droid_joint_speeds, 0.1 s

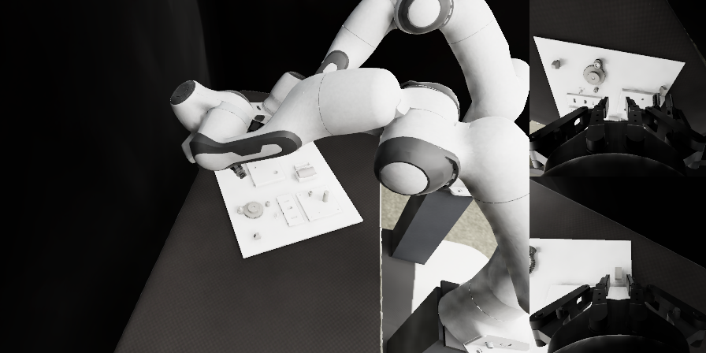R joints -19 47 31 -112 12 183 -96, 707 -112 40, 46 34 -82, 60 -80 0, 29. L joints -10 45 -3 -72 -15 105 -96, 667 41 140, -26 -24 -94, 69 -72 -1, 29. Camera 407 676 890, 18 -63 -75, -96 -27 0

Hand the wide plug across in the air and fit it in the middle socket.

[0.00, 0.00, 0.00, 0.00, -0.01, 0.00, 0.01, 0.65, -0.01, 0.01, 0.00, 0.01, 0.00, 0.04, 0.00, 0.66]
